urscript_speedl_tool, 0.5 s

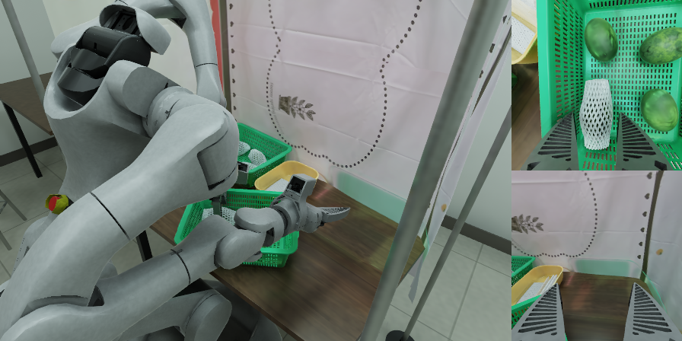R 184 561 676, 59 37 72, 77 1 -64, 119. L -113 717 815, 1 99 14, -10 14 -98, 76. Camera 782, 0 56 83, 100 0 0

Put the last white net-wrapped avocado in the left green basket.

speedl(in_tool([0.000, 0.000, 0.000, 0.00, 0.00, 0.00]), a=5) # right
rq_move(2) # right
speedl(in_tool([0.000, 0.018, 0.051, 0.01, 0.00, 0.02]), a=5) # left
rq_move(106) # left
